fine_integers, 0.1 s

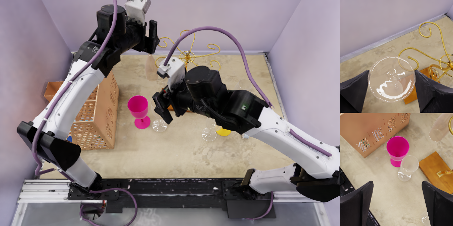R 217 20 345, 55 69 -47, 78 -62 1, 78. L 450 82 388, 84 -46 -29, -48 -88 1, 71. Camera -112 9 859, 48 0 -88, 0 -100 0
21704,2001,34466,-21255,-10333,-12880,7844,45032,8159,38779,22426,-5640,16556,7066

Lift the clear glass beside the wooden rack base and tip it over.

21326,2155,26754,-21762,-10496,-12753,7760,45060,8101,38723,22442,-5628,16516,5161
